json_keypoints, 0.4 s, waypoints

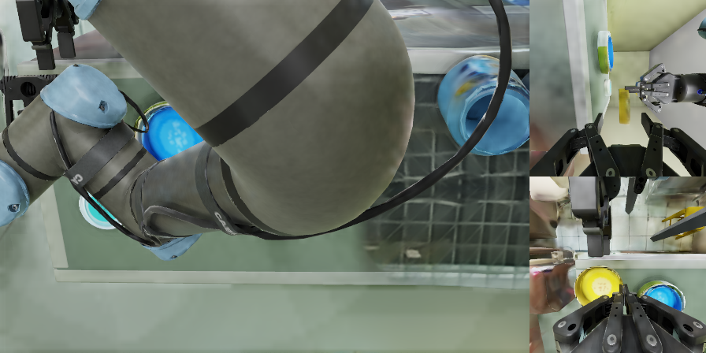R -629 -118 -41, 0 0 -100, 71 -70 0, 3. L -610 -39 -64, -71 -71 0, 0 0 100, 74. Camera -188 -180 852, -34 -20 -92, 67 -74 -9
{"right": {"points": [-628.4, -117.8, 79.0, -637.3, -109.4, -41.0, -620.5, -125.9, -41.0]}, "left": {"points": [-524.8, 45.9, -64.0, -610.0, -38.6, -16.8, -609.8, -38.9, -111.2]}}

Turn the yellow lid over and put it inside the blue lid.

{"right": {"points": [-627.9, -117.8, 81.5, -635.6, -110.6, -38.4, -621.2, -124.8, -38.5]}, "left": {"points": [-514.9, 55.7, -63.6, -599.9, -29.0, -16.1, -599.7, -29.4, -110.7]}}
